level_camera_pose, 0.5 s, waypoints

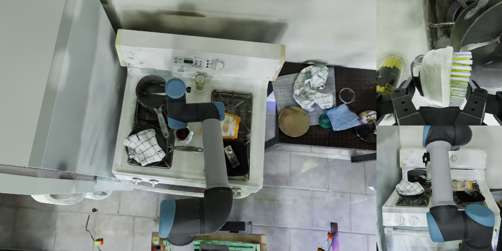R -56 1260 457, -4 94 35, -98 -10 15, 63. Camera 1597, 0 98 21, 100 0 0
R486815364496594535402490515063

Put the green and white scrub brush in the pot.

R485813364496593535401490513044
